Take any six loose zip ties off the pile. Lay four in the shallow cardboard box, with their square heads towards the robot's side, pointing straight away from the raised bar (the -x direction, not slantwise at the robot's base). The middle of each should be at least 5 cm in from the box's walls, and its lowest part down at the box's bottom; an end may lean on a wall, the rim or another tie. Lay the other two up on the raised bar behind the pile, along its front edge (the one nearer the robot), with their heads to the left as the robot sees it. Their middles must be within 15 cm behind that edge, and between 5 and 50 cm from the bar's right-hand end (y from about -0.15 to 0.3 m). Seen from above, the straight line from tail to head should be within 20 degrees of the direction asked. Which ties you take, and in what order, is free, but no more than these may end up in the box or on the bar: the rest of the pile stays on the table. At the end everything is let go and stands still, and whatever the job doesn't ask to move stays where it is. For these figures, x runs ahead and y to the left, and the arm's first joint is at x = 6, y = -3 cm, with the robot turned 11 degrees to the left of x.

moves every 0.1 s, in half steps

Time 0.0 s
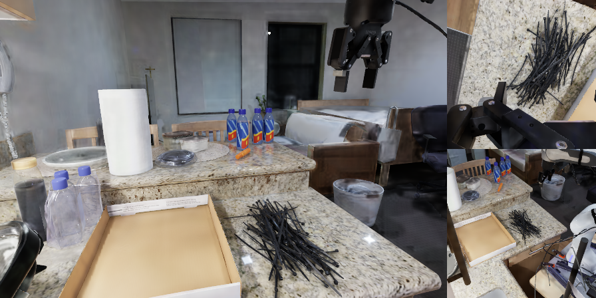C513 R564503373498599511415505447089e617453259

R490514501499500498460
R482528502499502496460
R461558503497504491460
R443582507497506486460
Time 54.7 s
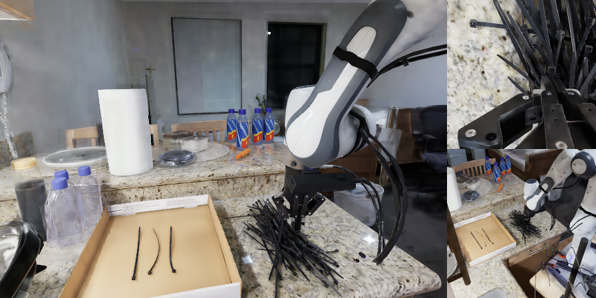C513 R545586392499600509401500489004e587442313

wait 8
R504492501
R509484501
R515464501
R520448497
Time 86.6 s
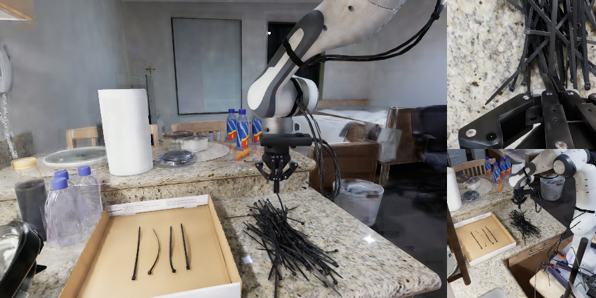C513 R539576425500600491400500502004e579452335

hold
hold
hold
hold
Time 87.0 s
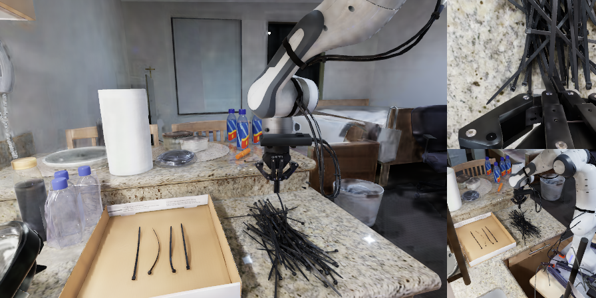C513 R539576425500600491400500502004e579452335

R495486510500486500497
R493472522498472501497
R488448538498452501497
R482434553498438501497
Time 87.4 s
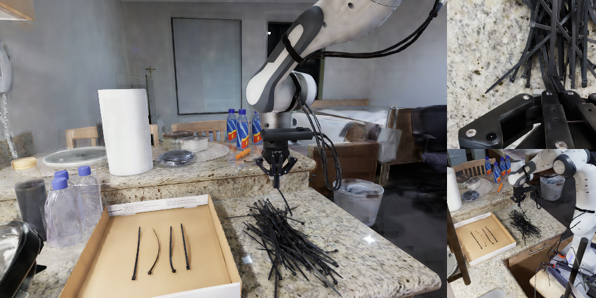C513 R539571428502600491401501489004e579452335

R480424570498422501497
R476422582496412501497
R472436596496400501497
R469452606494394502497
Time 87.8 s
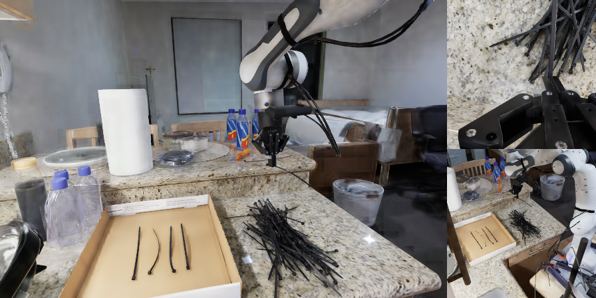C513 R537557437507600493414502449004e578453337

R466480611494388502497
R465500614494386500497
R464514616494386500497
R462520617494386500497
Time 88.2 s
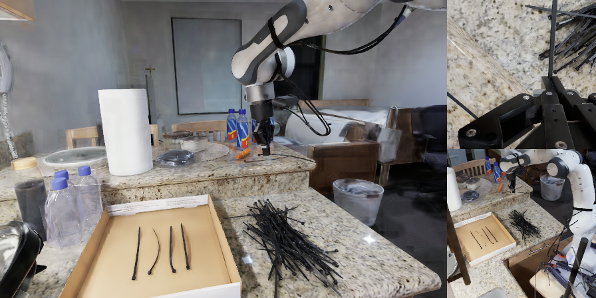C513 R535553451512599496453502412004e575460346

R461522613494390502497
R460522611494392502497
R462534600495404504497
R464544591497412503497
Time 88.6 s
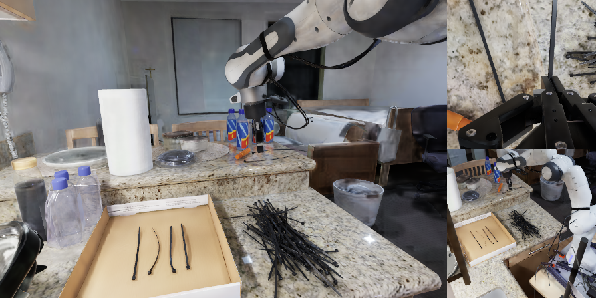C513 R532554464514599501502501400004e573469355

R469562570497436503497
R473576552498454505497
R476570536498472505497
R478560529500482506497
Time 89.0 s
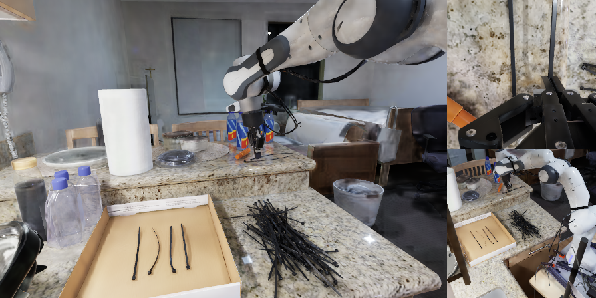C513 R531562469515599502522499402004e571475360

R479540524501488508497
R477526520501490508497
R479518518501490508517
R479516518501492508517
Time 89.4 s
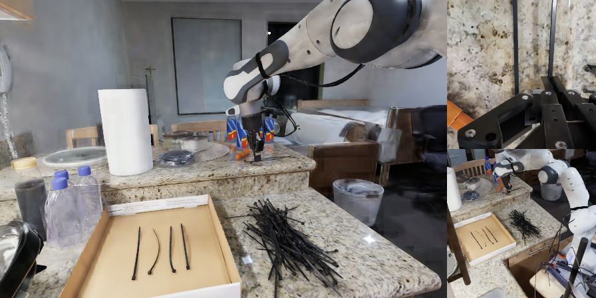C513 R531564470515599502523498403005e571477361

R480518515501492508515
R480518515501492508506
R484518514500494506500
R489514510499496504500
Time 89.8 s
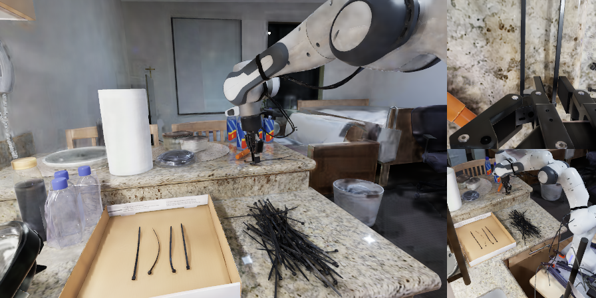C513 R529565472513599503526499403021e571478362

R492508507
R494502502
R496496499
R497496497
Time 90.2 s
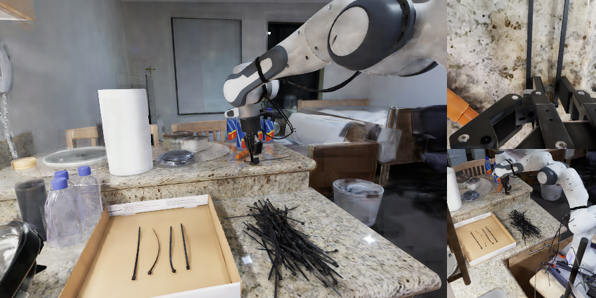C513 R528566473512599503527500404021e571480363

R499496496
R500498494
R500500494
R500500494
R500500494
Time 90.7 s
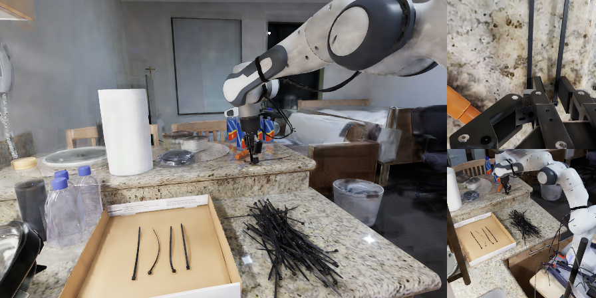C513 R528566473512599503526500404021e571480363

R502500495
R502500495
R502500495
R502500495
R502500495
R502500495
R502500495
R503498497
R503498497
R503498497
R501498497
R502496499
R502496499
R502496499
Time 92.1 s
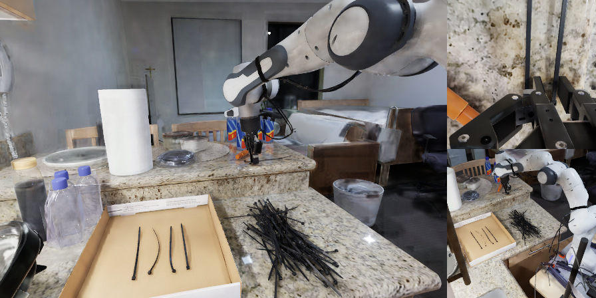C513 R528566472512599502526499404021e571480363

hold
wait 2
R500484500
R500466500
R508434497501500502540
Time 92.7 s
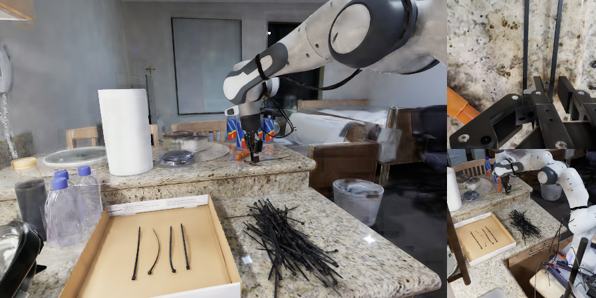C513 R528564472512599502526499403022e571478362

R514406497503500501540
R535378492503500501540
R557362487501500502540
R572364482499498503540
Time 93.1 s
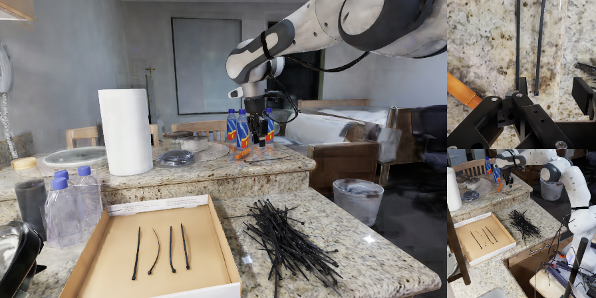C513 R533546470512599503526500403054e574472358

R579372479499498503539
R571400480499498503530
R559424480500500500521
R535460486500500500512
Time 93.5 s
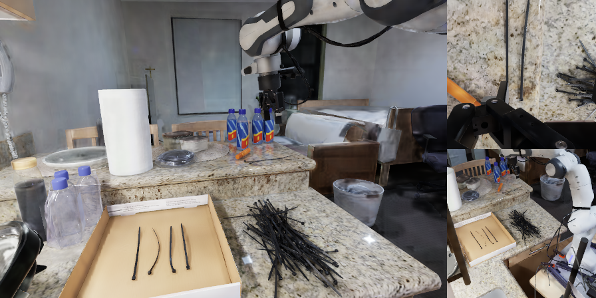C513 R544529467512599503526500403087e578464353

R516486492
R504502499
R501508504
R500508506
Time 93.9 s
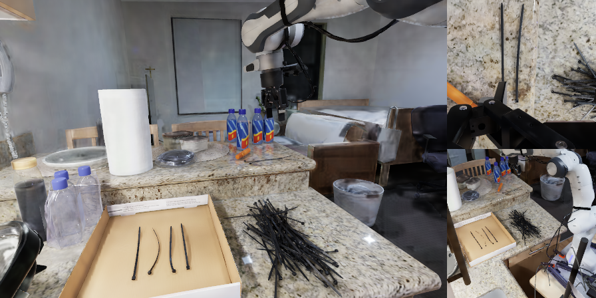C513 R545528466513599503526499403088e579463351

R500504506
R499502509
R497500510
R496500508
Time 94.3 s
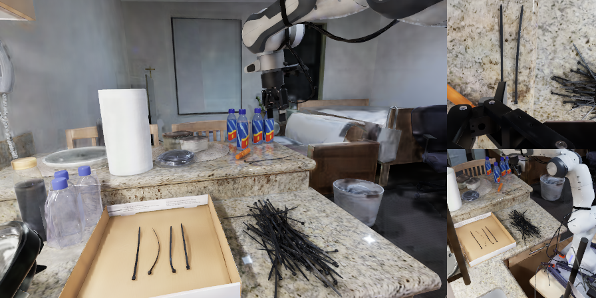C513 R546528466513599502526499403088e579463351

R494500508
R494502506
R496502506
R498502505
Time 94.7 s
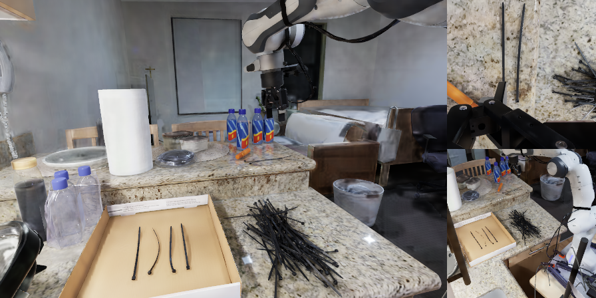C513 R545528466512599503526500403088e580463351

R499502504
hold
hold
hold
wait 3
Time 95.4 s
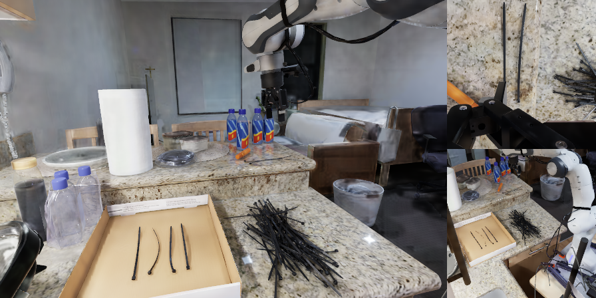C513 R545528467512599503526500403088e580463352

hold
hold
hold
hold
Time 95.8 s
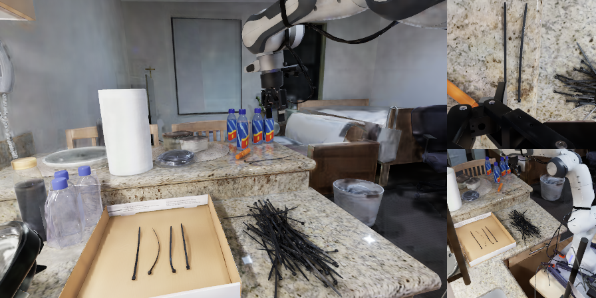C513 R545528467512599503526500403088e580463352

hold
hold
hold
hold
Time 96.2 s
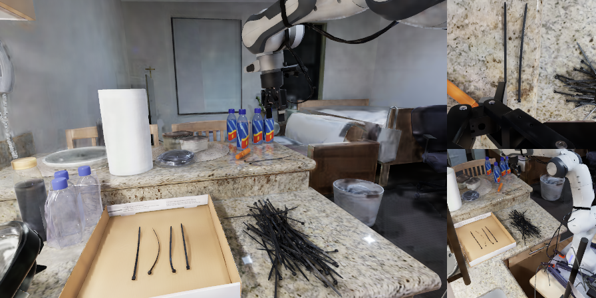C513 R545528467512599503526500403088e580463352

hold
hold
hold
hold
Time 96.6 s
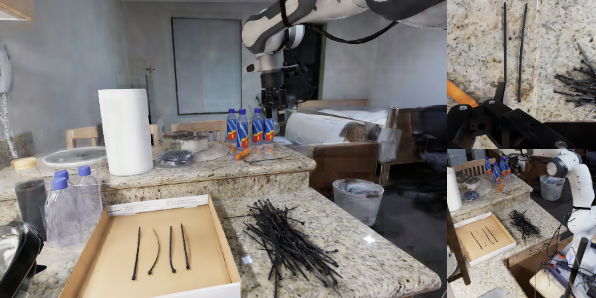C513 R545528467512599503526500403088e580463352

done
